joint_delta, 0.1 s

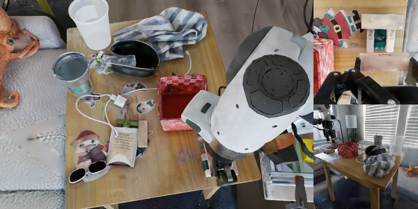R joints -88 31 131 -139 -28 114 50, 338 260 89, 1 -3 -100, -19 98 -3, 74. Camera 452 415 660, 3 -45 -89, -100 -5 -1

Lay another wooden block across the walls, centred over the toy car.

R488540503439479536531459
